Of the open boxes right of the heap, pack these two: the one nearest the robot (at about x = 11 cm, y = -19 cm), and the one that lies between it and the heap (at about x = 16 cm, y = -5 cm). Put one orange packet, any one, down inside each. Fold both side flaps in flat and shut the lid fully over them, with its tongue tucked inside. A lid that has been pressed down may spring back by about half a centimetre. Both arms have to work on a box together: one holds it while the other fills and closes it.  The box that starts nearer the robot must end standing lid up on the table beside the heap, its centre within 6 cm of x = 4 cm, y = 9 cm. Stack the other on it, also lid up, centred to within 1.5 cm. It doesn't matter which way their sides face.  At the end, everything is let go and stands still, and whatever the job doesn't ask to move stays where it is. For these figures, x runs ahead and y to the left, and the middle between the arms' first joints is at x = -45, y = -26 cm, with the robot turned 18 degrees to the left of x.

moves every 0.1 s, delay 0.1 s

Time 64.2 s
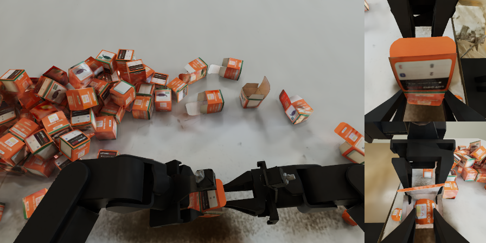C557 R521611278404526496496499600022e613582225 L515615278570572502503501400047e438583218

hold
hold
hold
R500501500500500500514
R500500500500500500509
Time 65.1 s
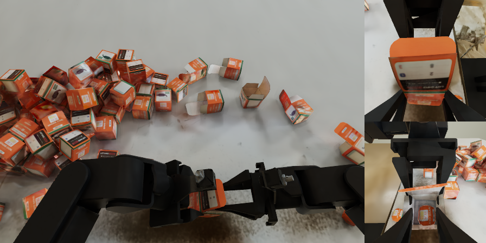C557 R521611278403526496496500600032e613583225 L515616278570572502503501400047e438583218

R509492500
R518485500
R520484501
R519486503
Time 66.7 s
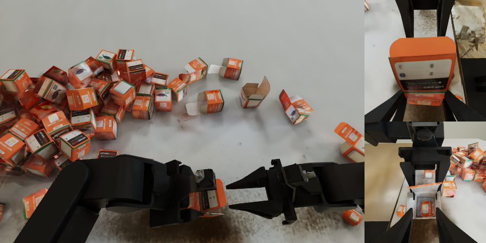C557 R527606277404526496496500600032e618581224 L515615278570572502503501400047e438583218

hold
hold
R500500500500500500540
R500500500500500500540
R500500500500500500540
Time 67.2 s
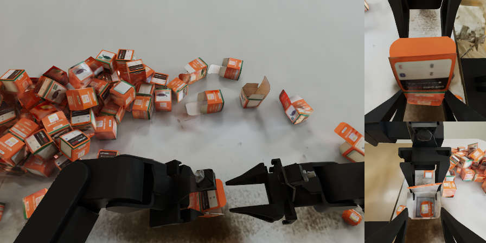C557 R527606278404526496496500600055e618580224 L515615278570572502503501400047e438583218

R500500500500500500532
R500500500500500500520
R500500500500500500508
hold
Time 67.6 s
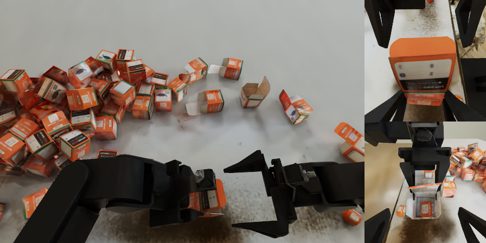C557 R527606278404526496496500600095e618580224 L515615278570572502503501400047e438583218

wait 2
R494505500
R488510500
R487511499
R486510498
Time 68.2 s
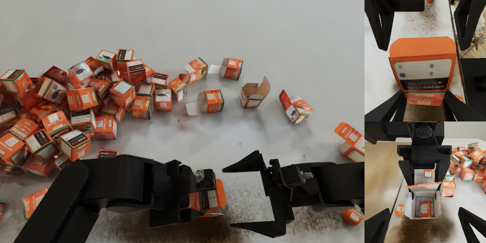C557 R525607278404526496496498600095e617581224 L515615278570572502503501400047e438583218

R493509498
R497508498
R498507498
R498507498
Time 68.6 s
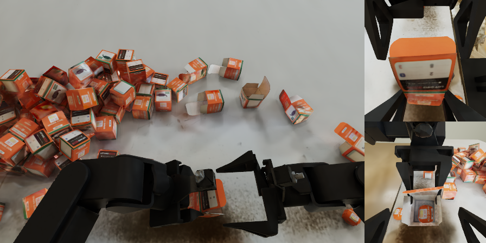C557 R523608278403526496496498600095e615581225 L515615278570572502503501400047e438583218

R498507497
R498505498
R498504498
R499504498
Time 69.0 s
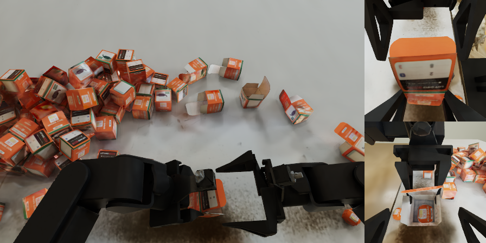C557 R523608278403526496496499600095e615582225 L515615278570572502503501400047e438583218

R500503498
R500503498
R500503498
R500503498
hold
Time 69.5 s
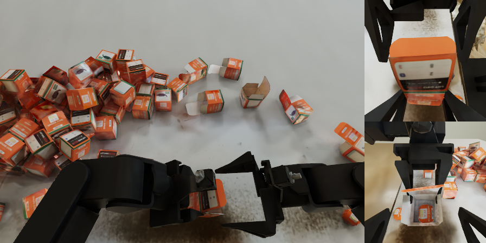C557 R523609278403526496496499600095e615582225 L515615278570572502503501400047e438583218

hold
hold
hold
R500500500500500500460
R500499500500500500460
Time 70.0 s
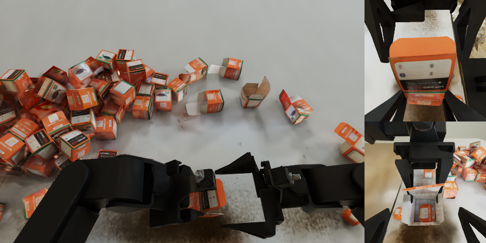C557 R523609278404526496496500600082e615582225 L515615278570572502503501400047e438583218

R500499500500500500460
R500499500500500500460
R500499500500500500471
R500499500500500500486
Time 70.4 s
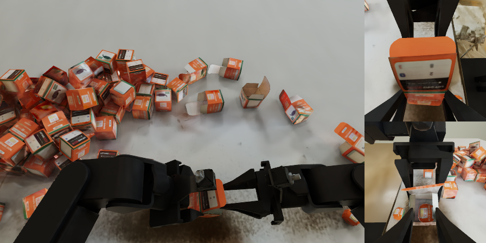C557 R523609278404526496496500600024e615582225 L515615278570572502503501400047e438583218

hold
hold
hold
hold
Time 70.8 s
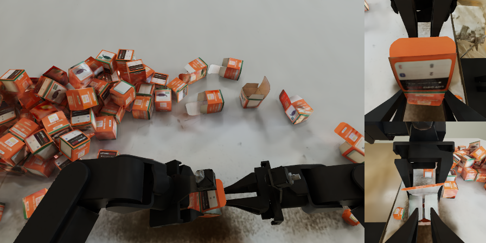C557 R523609278404526496496500600016e615582225 L515615278570572502503501400047e438583218

R496503499
R493506499
R508498499500500512500
R525489498500500523500
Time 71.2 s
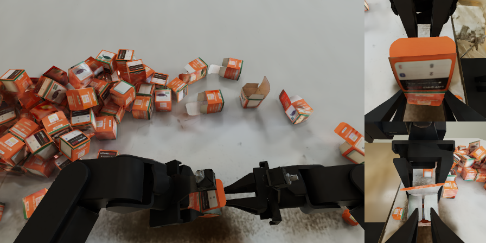C557 R522609277403522495495498600016e615582225 L515615278570572502503501400047e438583218

R535479504498502526500
R536469507498503526500
R515470508499503518500
R497478505500502511500
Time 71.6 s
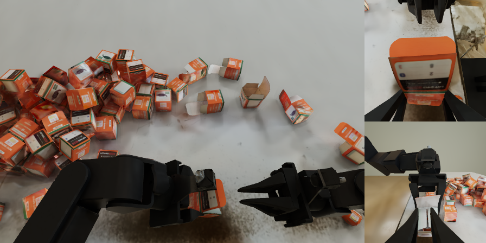C557 R531599277401485495495499600016e617583223 L515615278570572502503501400047e438583218

R486484502500501507500
R477489500e491501505
R478490499e492499506
R481493496502498499500
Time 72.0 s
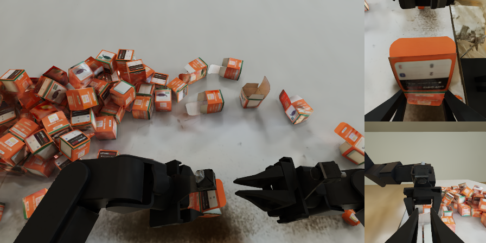C557 R527594278403478498498501600016e615584223 L515615278570572502503501400047e438583218

R481488501
R480485500
R484487500
R489490500
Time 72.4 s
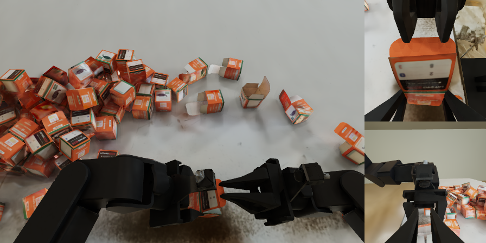C557 R521593277402479497497501600016e612585224 L515615278570572502503501400047e438583218

R492493502
R493494501
R494495501
R494496501
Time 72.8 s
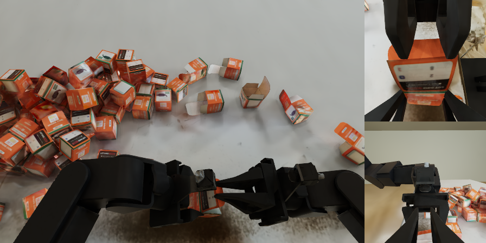C557 R519593277403478497497501600016e611585224 L515615278570572502503501400047e438583218

R494498502
R493500501
R493502501
R494504502
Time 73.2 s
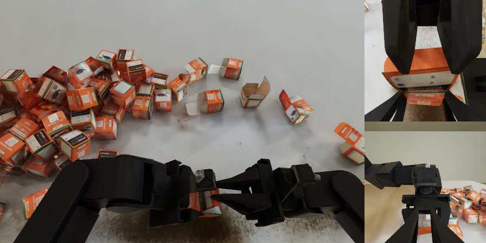C557 R517593276403477496496500600016e610586224 L515615278570572502503501400047e438583218

R497502503
R499500504
R499499504
R499499503
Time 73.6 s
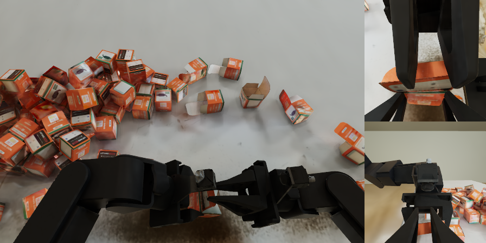C557 R516594276403477496496500600016e609586224 L515615278570572502503501400047e438583218

R499498503
R499498503
R499498503
R499497503
R500497502
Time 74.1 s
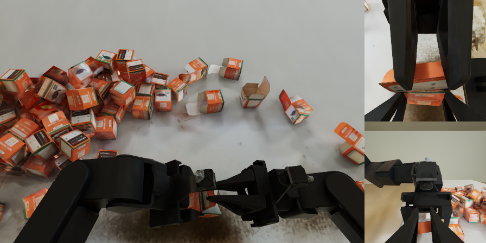C557 R516594277403478496496500600016e608586225 L515615278570572502503501400047e438583218

hold
hold
hold
R500502500500500498500
R500505500500500496500
